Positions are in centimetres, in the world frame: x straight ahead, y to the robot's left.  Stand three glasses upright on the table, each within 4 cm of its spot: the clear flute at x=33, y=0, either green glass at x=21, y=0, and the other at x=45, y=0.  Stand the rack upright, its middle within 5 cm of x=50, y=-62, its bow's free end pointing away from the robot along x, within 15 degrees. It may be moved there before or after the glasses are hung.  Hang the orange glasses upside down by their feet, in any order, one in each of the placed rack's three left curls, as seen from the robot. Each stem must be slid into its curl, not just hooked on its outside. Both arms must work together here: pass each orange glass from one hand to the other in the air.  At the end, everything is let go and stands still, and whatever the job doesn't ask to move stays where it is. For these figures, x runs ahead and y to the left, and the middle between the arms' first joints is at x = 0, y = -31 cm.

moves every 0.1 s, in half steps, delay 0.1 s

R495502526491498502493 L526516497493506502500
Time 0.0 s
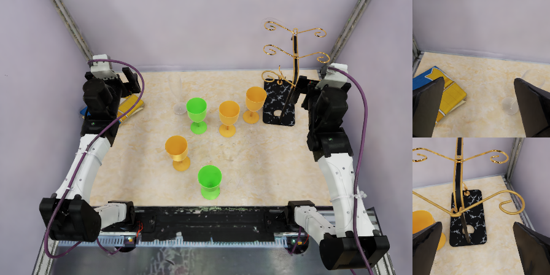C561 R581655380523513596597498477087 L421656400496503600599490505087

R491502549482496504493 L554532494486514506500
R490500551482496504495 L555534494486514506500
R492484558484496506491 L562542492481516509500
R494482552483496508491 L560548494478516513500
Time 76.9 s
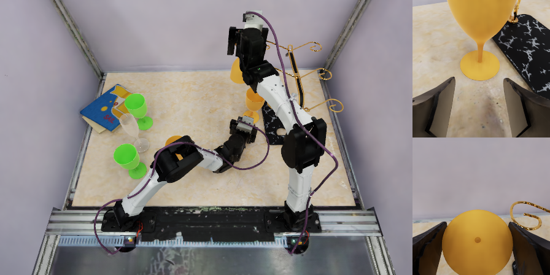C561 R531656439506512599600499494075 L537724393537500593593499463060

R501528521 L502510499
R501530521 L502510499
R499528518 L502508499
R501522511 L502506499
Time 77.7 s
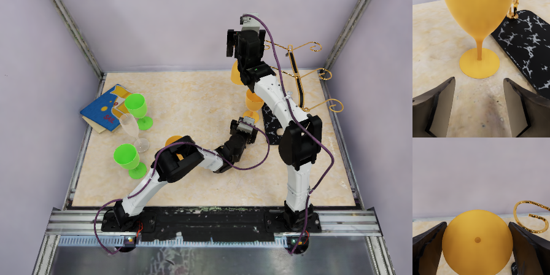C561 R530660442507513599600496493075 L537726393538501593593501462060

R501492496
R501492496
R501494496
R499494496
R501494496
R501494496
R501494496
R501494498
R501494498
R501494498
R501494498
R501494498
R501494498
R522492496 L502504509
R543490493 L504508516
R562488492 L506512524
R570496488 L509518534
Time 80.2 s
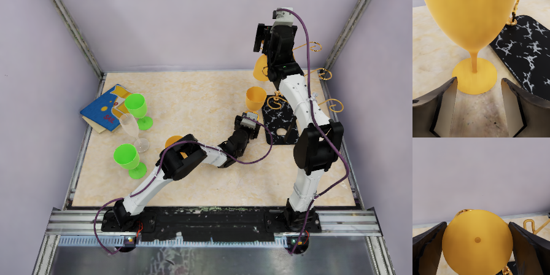C561 R556655441512511599599499489075 L542727400539500592592500461054

R524524519496492499490 L501518542
R518526526496492499490 L501518542
R509526536496492499490 L501518542
R502526544496492499490 L501516542
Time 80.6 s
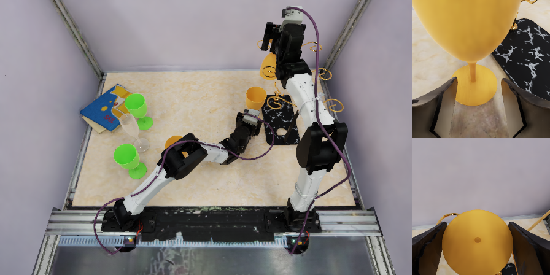C561 R563654442511510599599499489075 L544727404539500592592500461054

R493536554494494498490 L499518541497498503495
R487556556488494497490 L499518541497498503495
R481568555485494496490 L498518539
R478560552486496496490 L496518536
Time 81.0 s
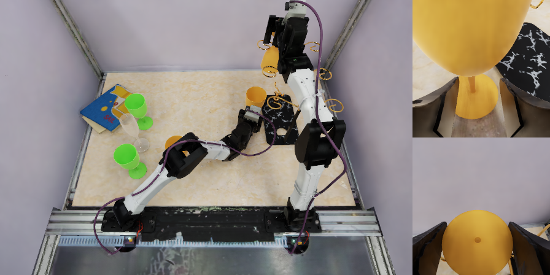C561 R563651447510507599600500490075 L546727407539500592592500461050

R473550545488496497490 L493518527
R469544539492496498490 L492518521
R467540537494496498490 L491516518
R463536536 L491514518
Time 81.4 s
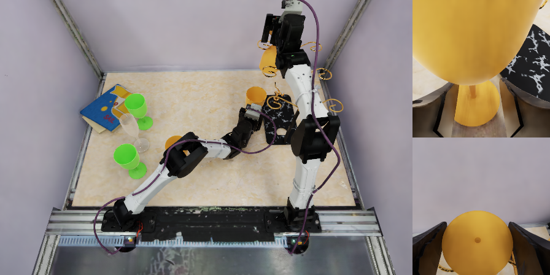C561 R562653452509511599600499491075 L546728409539500592592501461050

R460536533 L491514518
R456534532 L489512518
R453530529 L489512516
R448530529 L491510510
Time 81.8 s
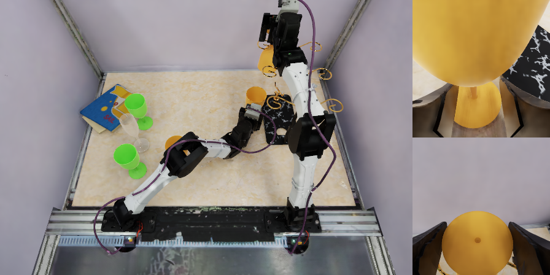C561 R561654454510512599599498490075 L546729410539501592592501461050

R445528526 L496502505
R441526525 L502498499
R438526522501494502490 L505494497
R433524519501492502490 L505496497
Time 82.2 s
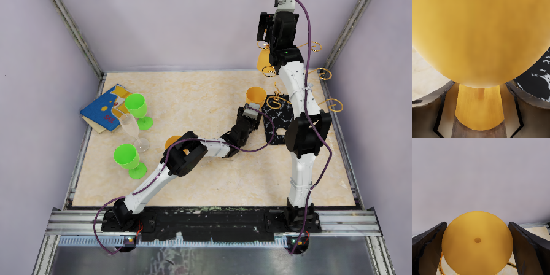C561 R559655455512513598599496488075 L545730412538502593593501462050

R432524515501492502490 L503496497
R430524512501492502490 L503498497
R434524507501492502490 L503500497
R437524502501492504490
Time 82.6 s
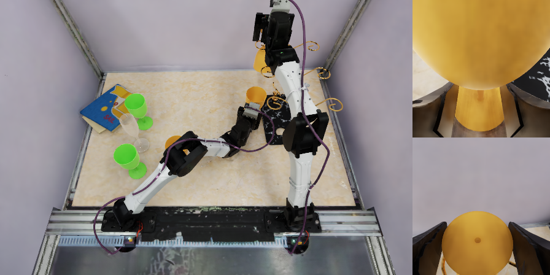C561 R555655455513512598599496488075 L545730412538501593593501462050

R443526497501492504490
R449526490501492504490
R459526483499494504490
R473514476
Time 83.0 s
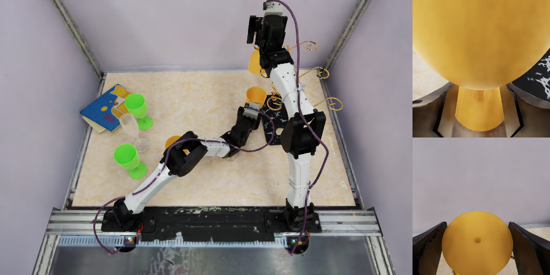C561 R550658455510513599599496491075 L545730412538501593593501462050

R487500474
R489500470
R493504471
R496508476
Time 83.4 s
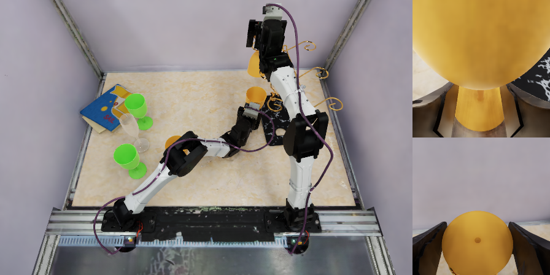C561 R550659452509512599600496491075 L545730412538501593592501462050

R501514482
R504522485
R503528488
R504532493
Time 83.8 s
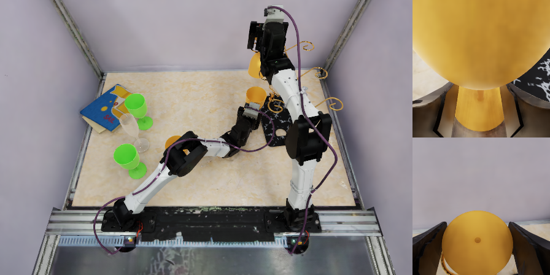C561 R551659450510511599600497491075 L545730412538501593592501462050

R501530498
R502532501
R502534501
R502532501
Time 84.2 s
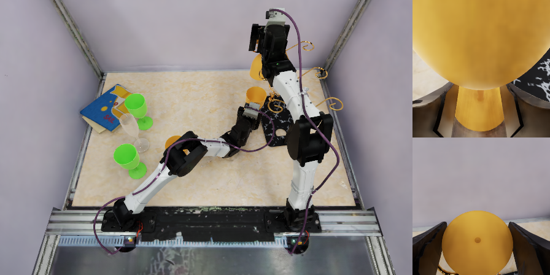C561 R552661449510512599599497490075 L545730412538501593592501462050

R500524500
R496518499
R494514498
R492514498
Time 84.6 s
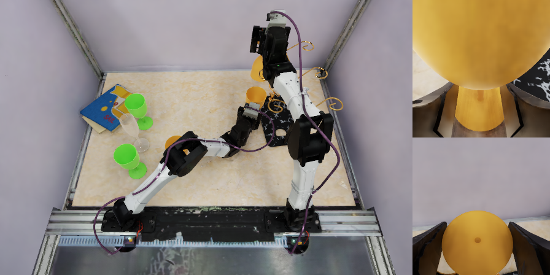C561 R553663450510512599599497490075 L545730412538501593592501462050

R492516498
R493516496
R494516498
R496510499
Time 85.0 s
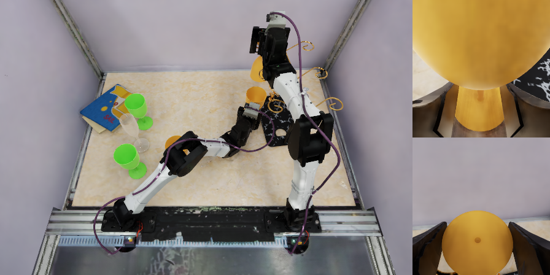C561 R553664449509512599600497491075 L545730412538501593592501462050

hold
hold
hold
hold
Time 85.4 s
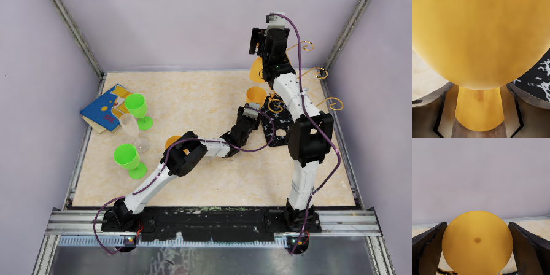C561 R552665449508512599600498492075 L545730412538501593592501462050

hold
R502494501499498498490 L500500500500500500460
R504486501 L500500500500500500460
R506480502499496498490 L500500500500500500462
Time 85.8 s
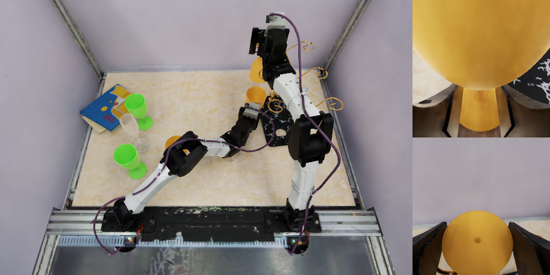C561 R552665450508512599600498492075 L545730412538501593592501462025

R507472504 L500500500500500500489
R507464504501494498490 L500500500500500500490
R507458506502494499490 L500500500500500500490
R504466507501494498490 L500500500500500500490
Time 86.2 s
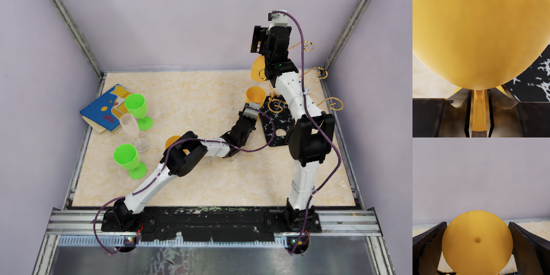C561 R554662450506512599600498494075 L545730412538501592592501462012

R503472505497494497490
R492480508497494497490
R482494514495496496490
R476512518493498496490
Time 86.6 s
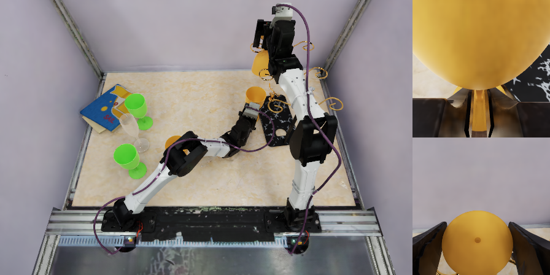C561 R554655450504509599600499496075 L545730412538501592592501462012

R471522523493498496490
R467528528495500496490
R461528529
R459528528
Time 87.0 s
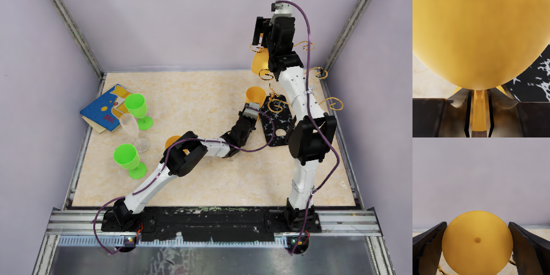C561 R553654450503510599600499497075 L545730412538501592592501462012

R457526528
R456522525
R454522523
R454522518
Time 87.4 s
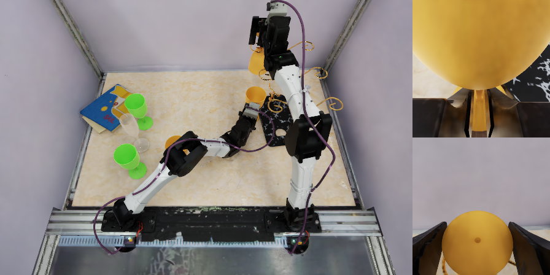C561 R550655452504511599600498496075 L545730412538501592592501462012

R452522516
R453524512
R452524510
R451526505494498498490
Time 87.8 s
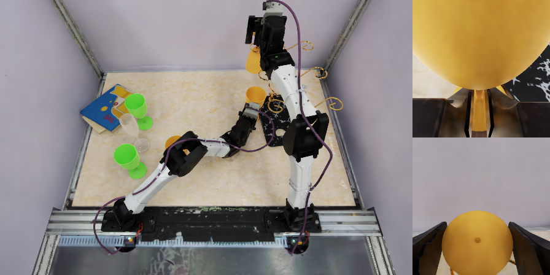C561 R547655453505510599600498496075 L545730412538501592592501462012

R449526503494498498490
R451526497494496498490
R451526491494496498490
R452528485494494498490
